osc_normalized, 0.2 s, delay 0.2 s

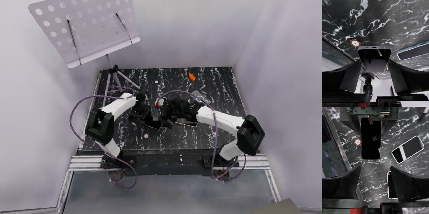R 219 18 148, 22 67 -71, 95 -32 -1, 84. L 243 135 90, -4 -5 -100, 94 -35 -2, 71. Camera -180 25 960, 51 2 -86, 0 -100 -2

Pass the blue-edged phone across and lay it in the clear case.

[0.003, -0.001, -0.001, 0.000, 0.000, 0.000, -0.99, 0.005, -0.039, 0.005, 0.000, 0.000, 0.000, -0.29]
